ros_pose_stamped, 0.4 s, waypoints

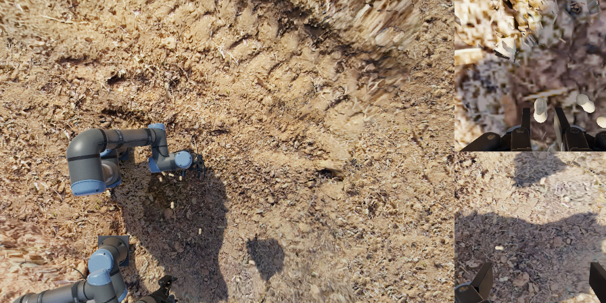R 379 -329 456, 47 3 -88, 1 -100 -2, 87. L 374 177 40, -8 -11 -99, -6 -99 12, 24. Camera 562 250 1991, 2 0 -100, 100 0 2
right_pose: {position: {x: 0.3795, y: -0.3290, z: 0.4555}, orientation: {x: -0.971, y: -0.001, z: -0.240, w: 0.013}}
right_gripper: {position: 0.0871}
left_pose: {position: {x: 0.3738, y: 0.1772, z: 0.0403}, orientation: {x: 0.997, y: -0.031, z: -0.040, w: 0.058}}
left_gripper: {position: 0.0240}

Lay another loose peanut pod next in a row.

right_pose: {position: {x: 0.3795, y: -0.3291, z: 0.4556}, orientation: {x: -0.971, y: -0.001, z: -0.240, w: 0.013}}
left_pose: {position: {x: 0.3735, y: 0.1761, z: 0.0226}, orientation: {x: 0.997, y: -0.032, z: -0.038, w: 0.062}}
left_gripper: {position: 0.0243}
